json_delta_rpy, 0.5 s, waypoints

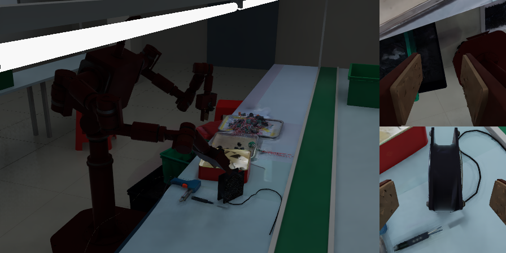R 657 -281 155, 32 56 -76, 87 -50 0, 74. L 382 335 140, -7 -10 -99, -31 -94 12, 30. Camera 1024 -1678 861, -32 88 -34, 94 34 0

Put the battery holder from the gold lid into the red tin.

{"right": {"position": {"x": 1.6, "y": -1.5, "z": -0.5}}, "left": {"position": {"x": 72.4, "y": -163.1, "z": -11.9}, "rotation": {"roll": -5.7, "pitch": -5.2, "yaw": -33.8}}}
